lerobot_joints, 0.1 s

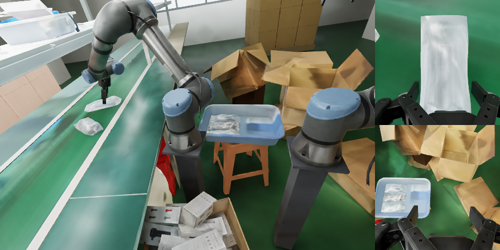R joints -72 -53 -112 -76 82 15, 371 -306 435, 50 2 -87, 1 -100 -1, 87. L joints -20 -129 -89 -39 106 -50, 310 915 35, -18 29 -94, 86 51 -1, 88. Camera -568 -6 543, 75 30 -58, 27 -95 -14
{"right_j1.pos": -71.7, "right_j2.pos": -52.9, "right_j3.pos": -111.9, "right_j4.pos": -76.4, "right_j5.pos": 82.2, "right_j6.pos": 14.6, "right_grip.pos": 100, "left_j1.pos": -19.8, "left_j2.pos": -129.2, "left_j3.pos": -88.7, "left_j4.pos": -39.4, "left_j5.pos": 105.8, "left_j6.pos": -49.9, "left_grip.pos": 100}

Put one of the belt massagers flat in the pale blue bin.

{"right_j1.pos": -71.7, "right_j2.pos": -52.9, "right_j3.pos": -111.9, "right_j4.pos": -76.4, "right_j5.pos": 82.2, "right_j6.pos": 14.6, "right_grip.pos": 100, "left_j1.pos": -19.6, "left_j2.pos": -130.5, "left_j3.pos": -88.6, "left_j4.pos": -38.1, "left_j5.pos": 105.7, "left_j6.pos": -49.7, "left_grip.pos": 100}
